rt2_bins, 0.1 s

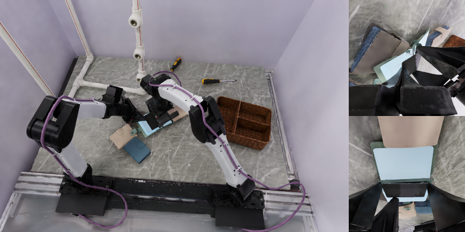R 333 57 44, 12 -6 -99, -81 -59 -6, 88. L 323 121 48, 41 -55 -73, 44 -59 68, 0. Camera -180 -46 910, 52 2 -85, 7 -100 2

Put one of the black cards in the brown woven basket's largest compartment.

0 128 129 129 130 126 128 1 128 128 128 128 128 128 255
